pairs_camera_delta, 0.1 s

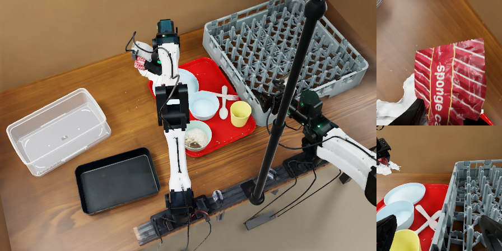R 275 -130 1361, -64 -59 50, 77 -48 42, 85. L -147 -219 1442, -47 18 87, 27 -90 33, 27. Camera 1282, 0 -51 -86

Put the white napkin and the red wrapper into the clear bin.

R: position x=-50 y=-10 z=+23 rotation rx=-9.1 ry=+3.4 rz=-7.9 grip=-21 | L: position x=-59 y=+11 z=-57 rotation rx=+1.0 ry=-1.9 rz=-5.2 grip=-27
